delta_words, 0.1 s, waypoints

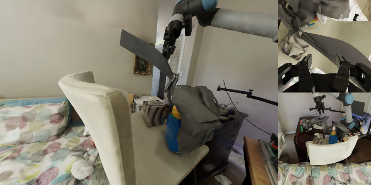R 134 -87 477, -28 88 -38, -51 -48 -72, 50. Camera 404, 1 26 96, 100 -5 0

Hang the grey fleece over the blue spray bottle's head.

R right 9 up 13 away 19 tipaway 0 open 1
